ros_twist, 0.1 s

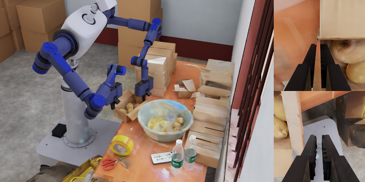R 261 -161 131, 1 0 -100, -31 -95 0, 6. L 390 72 69, -1 0 -100, -34 -94 0, 3. Camera 923 -1533 1293, -28 78 -56, 94 34 0

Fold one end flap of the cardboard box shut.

right_twist: {linear: {x: -0.013, y: 0.020, z: -0.001}, angular: {x: 0.00, y: 0.00, z: -0.12}}
right_gripper: {position: 0.005}
left_twist: {linear: {x: 0.012, y: 0.013, z: 0.000}, angular: {x: 0.00, y: 0.00, z: -0.11}}
left_gripper: {position: 0.000}
